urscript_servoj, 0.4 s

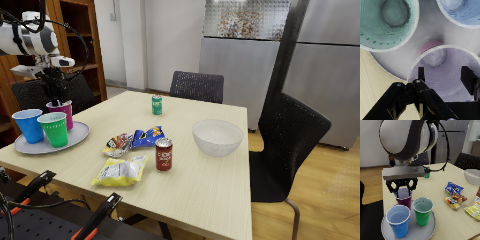R joints 30 36 5 -108 -6 143 45, 512 371 120, -1 -1 -100, 12 99 -1, 53. Camera -8 -325 420, 86 26 -43, 31 -95 4
servoj([0.5303, 0.6291, 0.0959, -1.8859, -0.1037, 2.5044, 0.7812])
rq_move(99)

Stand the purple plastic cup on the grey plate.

servoj([0.5300, 0.6537, 0.0949, -1.8748, -0.1037, 2.5185, 0.7816])
rq_move(98)
